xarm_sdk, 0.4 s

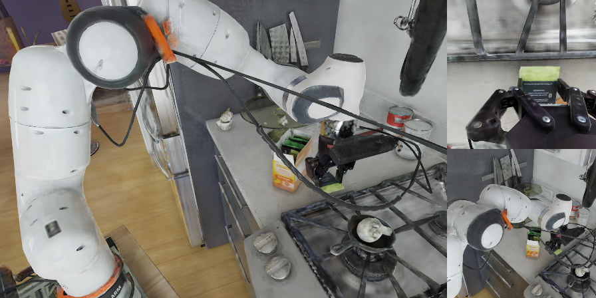R 592 -215 54, 0 0 -100, -90 44 0, 58. Camera 38 -491 576, 50 67 -55, 75 -65 -10
arm.set_servo_cartesian([592.4, -214.7, 54.4, 179.8, 0.0, -116.3])
arm.set_gripper_position(579)

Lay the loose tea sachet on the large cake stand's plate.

arm.set_servo_cartesian([592.9, -212.3, 56.4, 179.9, -0.1, -116.4])
arm.set_gripper_position(183)
